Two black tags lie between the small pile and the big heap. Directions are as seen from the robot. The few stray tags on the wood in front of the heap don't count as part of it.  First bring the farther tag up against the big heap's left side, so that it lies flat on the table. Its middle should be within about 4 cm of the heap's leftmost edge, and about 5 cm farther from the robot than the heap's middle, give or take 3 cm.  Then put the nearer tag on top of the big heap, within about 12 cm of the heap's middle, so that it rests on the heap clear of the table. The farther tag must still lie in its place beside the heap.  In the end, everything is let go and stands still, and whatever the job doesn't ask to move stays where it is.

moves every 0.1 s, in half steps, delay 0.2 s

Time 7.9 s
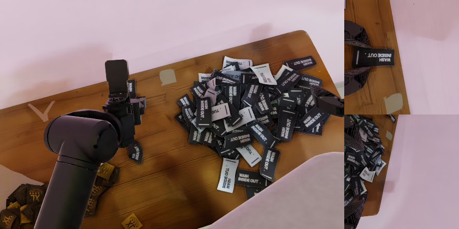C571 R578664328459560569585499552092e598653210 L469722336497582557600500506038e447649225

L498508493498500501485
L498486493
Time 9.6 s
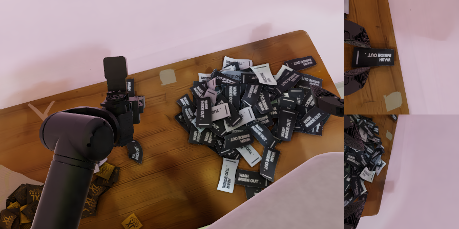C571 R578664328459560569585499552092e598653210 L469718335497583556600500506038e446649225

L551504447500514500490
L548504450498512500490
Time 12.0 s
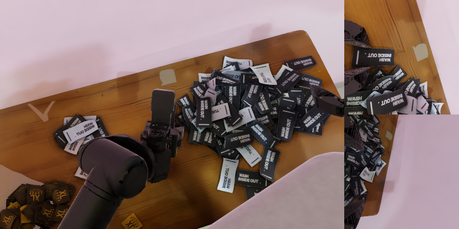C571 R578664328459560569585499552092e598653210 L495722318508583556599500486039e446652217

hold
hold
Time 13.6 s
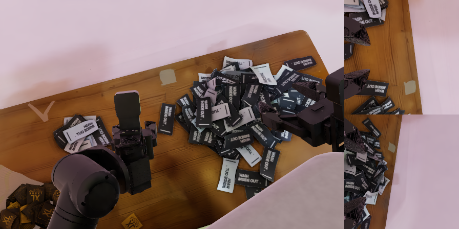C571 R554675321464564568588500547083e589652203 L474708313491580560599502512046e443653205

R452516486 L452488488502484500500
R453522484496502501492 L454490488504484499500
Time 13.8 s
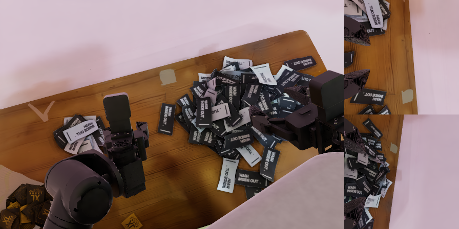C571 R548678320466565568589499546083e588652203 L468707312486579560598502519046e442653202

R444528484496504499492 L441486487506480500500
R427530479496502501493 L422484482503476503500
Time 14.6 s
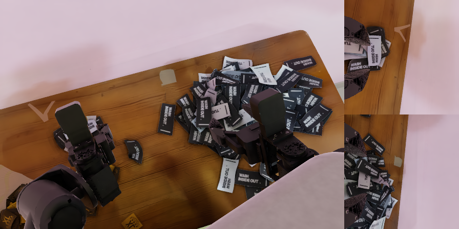C571 R530687314470568567591499542072e583653203 L447703307471576558591502542046e440652193

R448524487496504499500e495508521 L438486484504480501500
R431530480496502499500 L426482483506476501500
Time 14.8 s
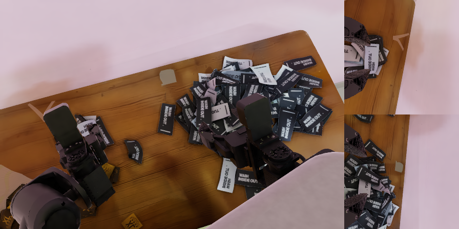C571 R524690313470569566591500542071e583653204 L440701306466575557587502549046e439652191

R455520489 L452488488504486501500
R454518486496500499492 L452488488504486501500e511504490
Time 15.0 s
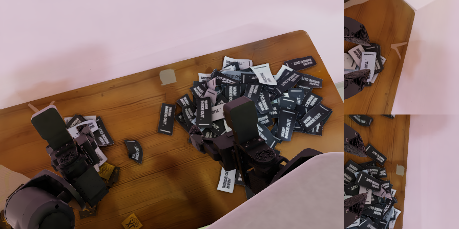C571 R518692311471570566592500540071e582654205 L434700304462574555583501556046e439652189

R446522486496504499492e493508529 L438484486504480501500e513504491
R430528482496502499493 L426482483504476501500
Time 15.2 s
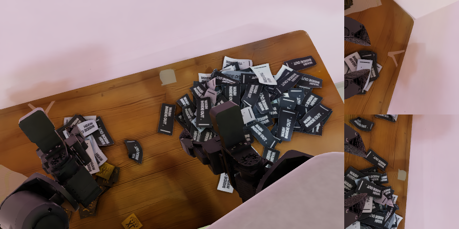C571 R514694310471570565592500540071e581654206 L430699303459573554581501559046e439652188

R457522489 L451488489504484501500
R454520488498500500494 L481496495502494499500
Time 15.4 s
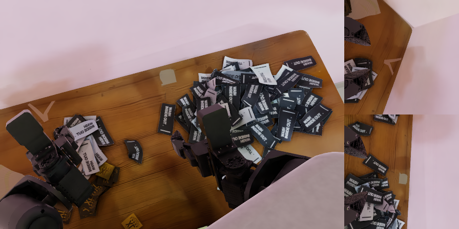C571 R508697308473572564593501538064e580655209 L422697302454572552575501566046e441652187

R444524486496504499495e490508539
R429532478494502499500
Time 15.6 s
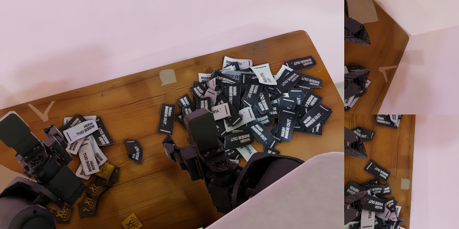C571 R504699307473572564592500538063e579656211 L418696301452571551572500569046e441652186

R459520491
R457520489498500500500
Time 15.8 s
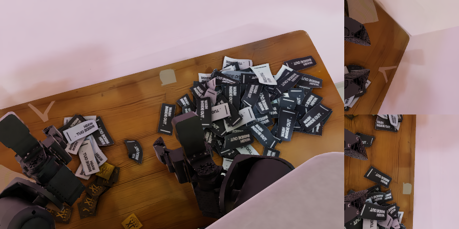C571 R498702306475573563593501536059e577656215 L418697301452572551572500569046e441652186

R446526486498504500500e489504545 Le510504501
R437532480497502497500e484504554 Le512504503
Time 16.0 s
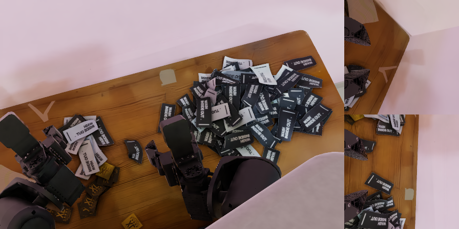C571 R494704305476574563594501535058e576657218 L418697301452572551572500569046e441652186

R459522490
R467516493
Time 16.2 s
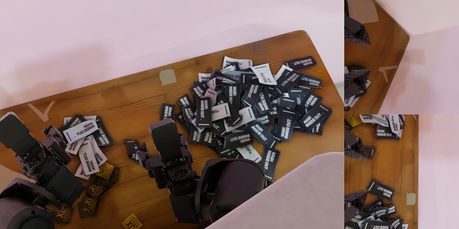C571 R489706303477574563594501534058e575657220 L418697301452572551572500569046e441653186

R469518492498502500500
R470518490e491500537
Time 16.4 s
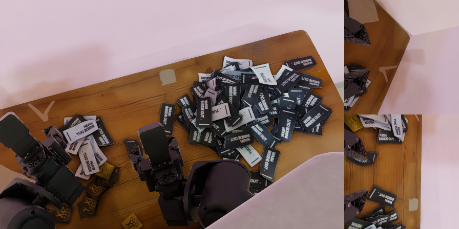C571 R484709302478575562594500534058e573657225 L418697301452572551572499569046e442653186

R475512494e493500535
R480510497
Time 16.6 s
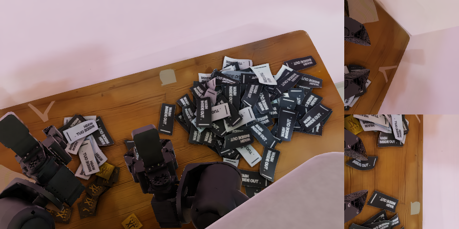C571 R481710301478576561595501533058e572657227 L418696301452572551572499569046e442653186

R485510496499500498500
R486508497
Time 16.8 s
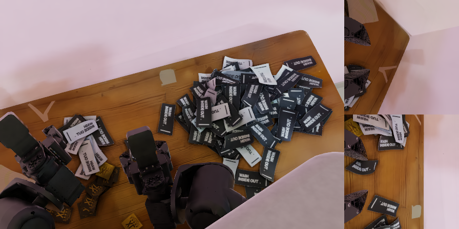C571 R479712300478576561595501533058e571657230 L418696301452572551572499569046e442653186

R486504498e502498533
R488504497e505498536
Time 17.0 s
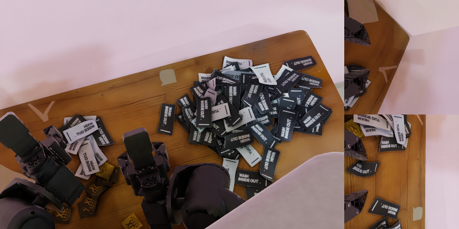C571 R478713300479576561595500532058e570657232 L418696301452572551572499569046e442653186

R492506500
R490506499
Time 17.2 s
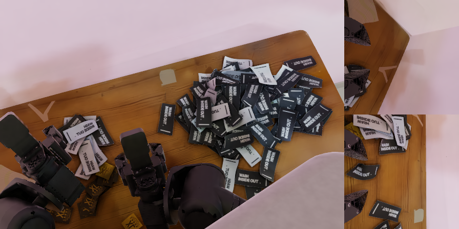C571 R476713299479577561595501532058e570657234 L418696301452572551572499569046e442653186

R494504499
R494500499e504498526
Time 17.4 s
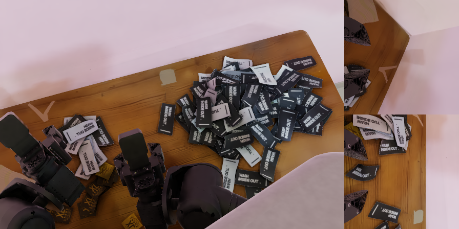C571 R476714299479577561595500532058e570657236 L418696301452572551572499569046e442653186

R498500500e506498526
hold
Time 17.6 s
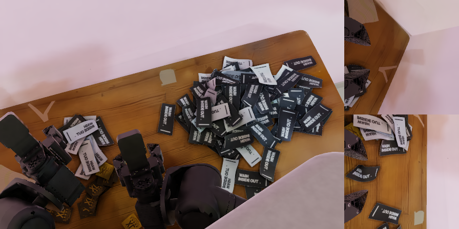C571 R475714299479577561595500532058e570657237 L418696301452572551572499569046e442653186

hold
hold
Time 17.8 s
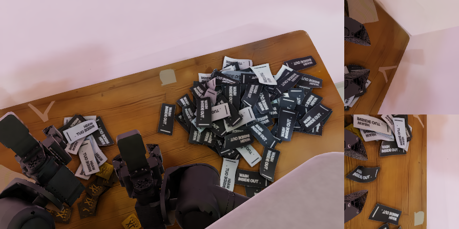C571 R475714299479577561595500532058e570656239 L418696301452572551572499569046e442653186

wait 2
R494524515500506500500
R486548529500510500500
R490540522498508500500
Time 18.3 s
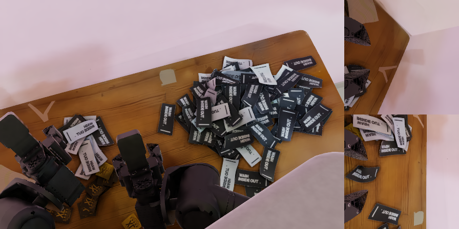C571 R475715300479576561595500532058e570656239 L418696301452572551572499569046e442653186

R497522512e494494530
R499516504e504494532
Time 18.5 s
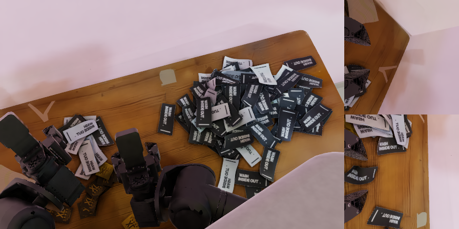C571 R473720302481577562596500529058e567656240 L418696301452572551572499569046e442653186

R501512504502498499464
R501504502502498499464
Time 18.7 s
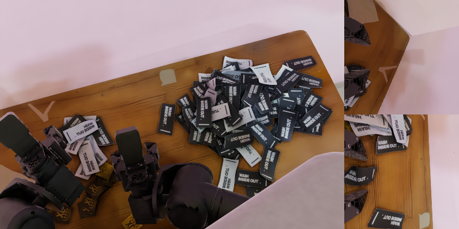C571 R473721303482577561596501527058e566655242 L418696301452572551572499569046e442653186

R502504499500498498472
R503508495499498498489
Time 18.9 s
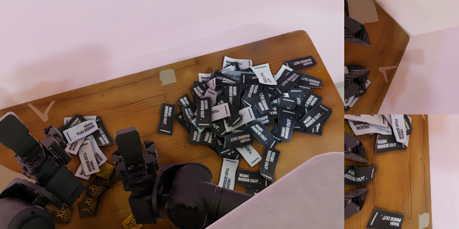C571 R473722304482576562596501527043e567655244 L418696301452572551572499569046e442653186

R503508497499500498489
R503506497498500500489
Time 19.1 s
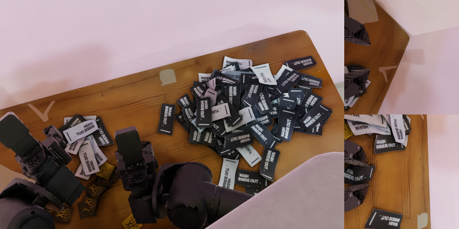C571 R473721304482576562596500527034e567655244 L418696301452572551572499569046e442653186

R503488497
R503470497
R507446504
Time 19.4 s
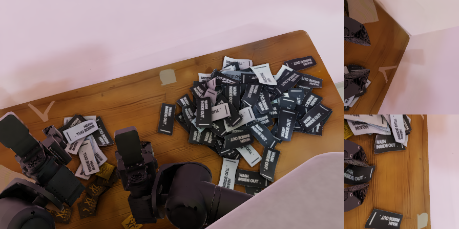C571 R473721304482576562596500528034e567655244 L418696301452572551572499569046e442653186

R512432509
R510454509e517496523
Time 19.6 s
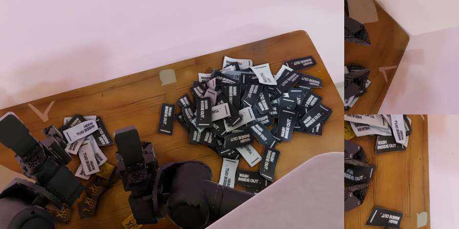C571 R473718303482577561596500528034e568655245 L418696301452572551572499569046e442653186

R502482507e508496518
R499496504
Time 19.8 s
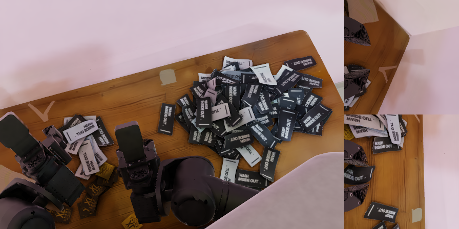C571 R475713303482577561596500528034e569655246 L418696301452572551572499569046e442653186

R500496502
R500498502
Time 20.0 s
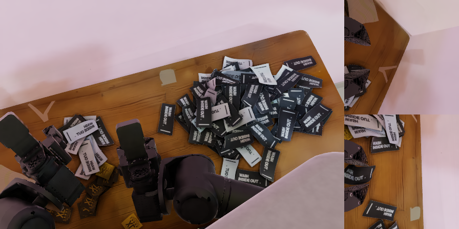C571 R475712304482577561596500528034e570655247 L418696301452572551572499569046e442653186

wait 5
R521492507
R542484515
R560480522
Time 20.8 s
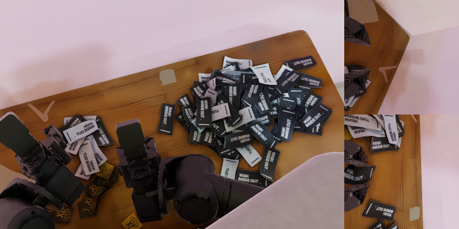C571 R475711304482577562596500528034e571655248 L418696301452572551572499569046e442653186

R567478521
R571478522
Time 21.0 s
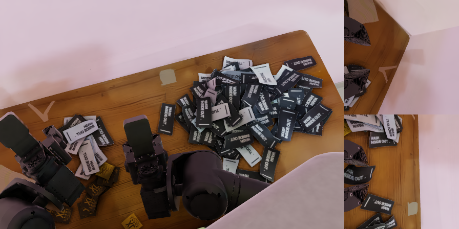C571 R479710305482577562596500528034e574655248 L418696301452572551572499569046e442653186

R544486513
R542490513
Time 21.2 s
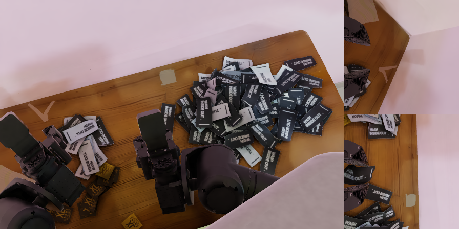C571 R487707308482577562596500528034e581654249 L418696301452572551572499569046e442653186

R554488514
R574486525
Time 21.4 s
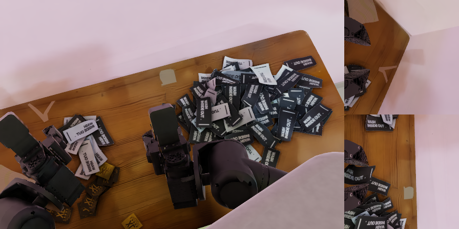C571 R491706310482576562596500528034e586654250 L418696301452572551572499569046e442653186

R544490515
R544496513e533496486
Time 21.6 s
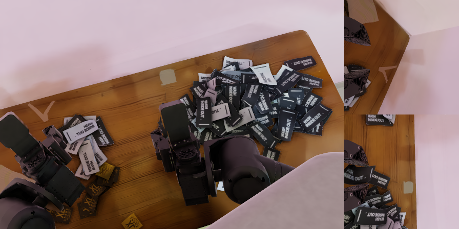C571 R497704311482577562596500528034e591653251 L418696301452572551572499569046e442653186

R556496514e544494482
R576496524
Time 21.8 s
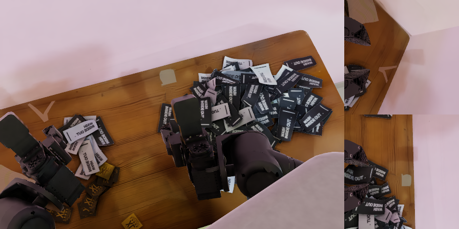C571 R502703313482576562596500528034e595652251 L418696301452572551572499569046e442653186

R548498514
R546500514
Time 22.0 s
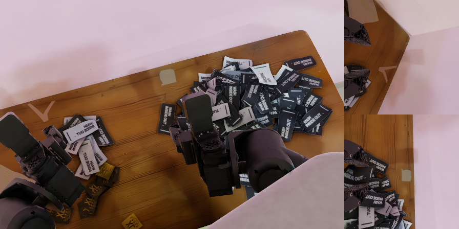C571 R506703314482577562596500528034e598652249 L418696301452572551572499569046e442653186

R556500516
R574500525
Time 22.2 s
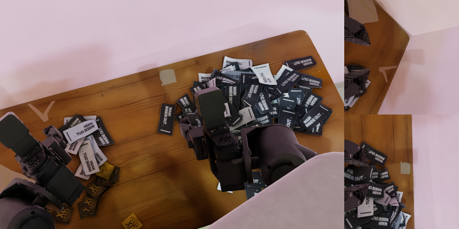C571 R513703317482577562596500528034e604649249 L418696301452572551572499569046e442653186

R546500514e532488488
R546502512e531488485
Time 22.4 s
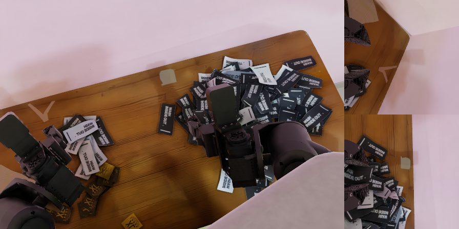C571 R517703318482577562596500528034e608648249 L418696301452572551572499569046e442653186

R556502514
R576502524
